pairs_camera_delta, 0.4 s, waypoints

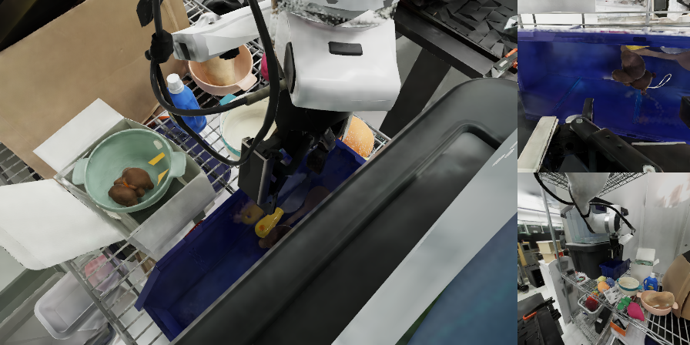R 37 17 403, -8 68 73, 69 -49 53, 78. Camera 546, -1 -45 -89

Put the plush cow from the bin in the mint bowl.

position x=-1 y=+62 z=+82 rotation rx=-7.2 ry=+1.9 rz=-2.9 grip=-1
